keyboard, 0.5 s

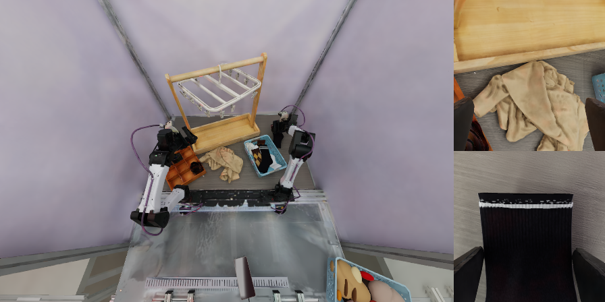R 384 889 721, -23 63 74, 96 3 27, 72. L -243 652 459, 17 49 86, 87 -48 10, 88. Camera 950, -3 86 50, 100 3 0

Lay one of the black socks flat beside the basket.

R> a1 r14 w1 k17 l5 x5
